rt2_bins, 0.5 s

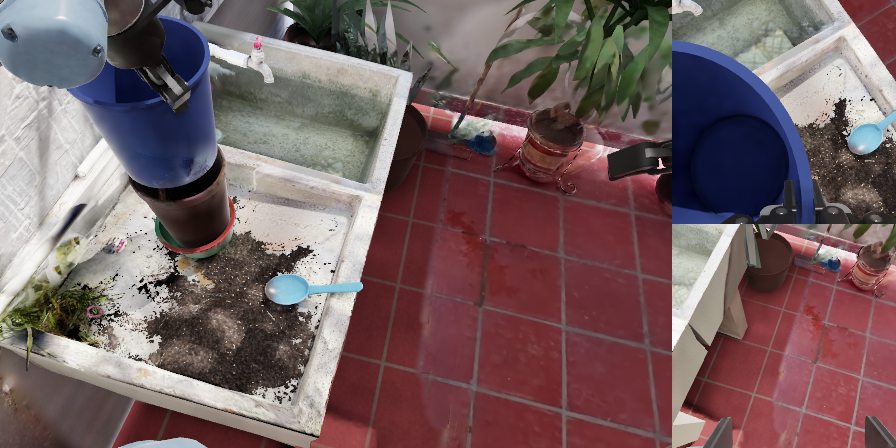R 376 -377 421, 48 -3 -88, -2 -100 3, 87. L 534 225 433, 24 -12 -96, -76 -64 -11, 13. Camera 1 42 884, 57 -4 -82, -7 -100 0

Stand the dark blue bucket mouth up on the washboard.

0 128 128 128 128 128 128 0 105 37 124 124 132 65 255
